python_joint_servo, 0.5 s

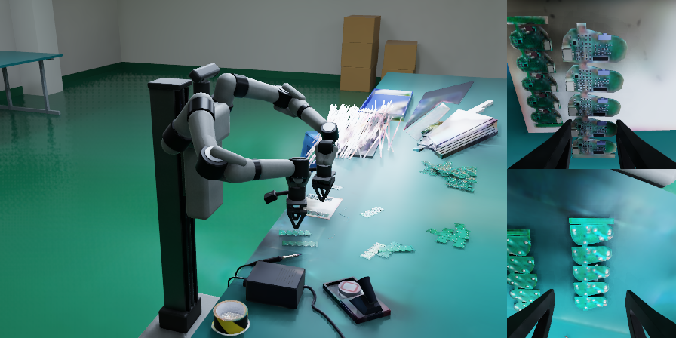R joints -50 47 -55 -108 -40 -59 -75, 412 -97 48, 0 1 -100, -28 96 1, 59. L joints -65 45 -69 -93 -40 -51 -63, 458 135 52, 2 2 -100, 7 100 3, 36. Torso joints 518. Base. Camera 800 -1645 819, -31 89 -34, 94 33 0
right.servo_j([-0.866, 0.825, -0.968, -1.885, -0.703, -1.032, -1.315])
right.gripper.move(0.059)
left.servo_j([-1.130, 0.789, -1.203, -1.625, -0.702, -0.896, -1.092])
left.gripper.move(0.036)
torso.move(0.518)
base.move(0.000, 0.000, 0.000)

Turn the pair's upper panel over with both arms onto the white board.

right.servo_j([-0.829, 0.816, -0.968, -1.885, -0.753, -1.032, -1.302])
right.gripper.move(0.061)
left.servo_j([-1.096, 0.777, -1.203, -1.613, -0.750, -0.887, -1.068])
left.gripper.move(0.000)
